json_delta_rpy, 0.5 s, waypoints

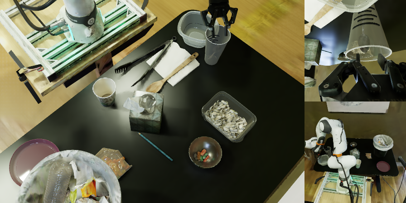R 413 353 181, 61 -40 -68, 56 83 1, 47. Camera 863 -366 1168, -35 30 -89, 64 77 0

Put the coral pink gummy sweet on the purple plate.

{"arm": {"position": {"x": 36.7, "y": -51.2, "z": 37.8}, "rotation": {"roll": 3.3, "pitch": 6.6, "yaw": -2.4}}}
